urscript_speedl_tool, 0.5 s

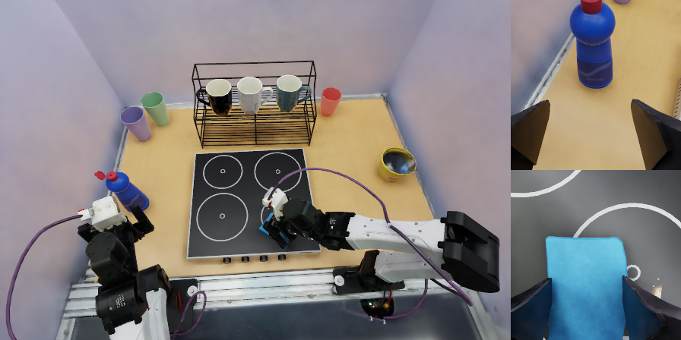R 54 812 296, -60 68 42, 58 0 81, 65. L -363 677 272, -42 23 88, 90 -1 44, 84. Camera 879, -1 85 52, 100 2 0

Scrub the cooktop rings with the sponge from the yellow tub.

speedl(in_tool([-0.032, 0.004, 0.019, -0.02, -0.21, -0.01]), a=5) # right
rq_move(182) # right
speedl(in_tool([0.000, 0.000, 0.000, 0.00, 0.00, 0.00]), a=5) # left
rq_move(0) # left
